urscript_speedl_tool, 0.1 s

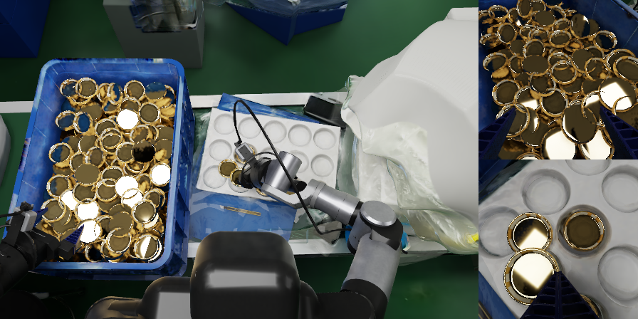R 21 1246 446, -33 85 42, 78 0 63, 3. L -435 962 222, 32 60 73, 92 0 -40, 103. Camera 1304, -1 93 36, 100 1 0

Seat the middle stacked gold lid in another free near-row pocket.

speedl(in_tool([-0.026, -0.004, -0.025, 0.02, 0.02, -0.01]), a=5) # right
rq_move(255) # right
speedl(in_tool([0.000, 0.000, 0.000, 0.00, 0.00, 0.00]), a=5) # left
rq_move(0) # left
